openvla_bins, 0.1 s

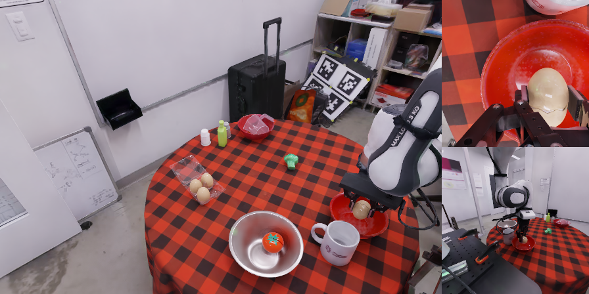R 417 188 801, 7 80 60, -76 -35 54, 45. Camera 738, -5 -78 -62

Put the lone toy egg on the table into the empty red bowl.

128 131 131 129 128 128 15
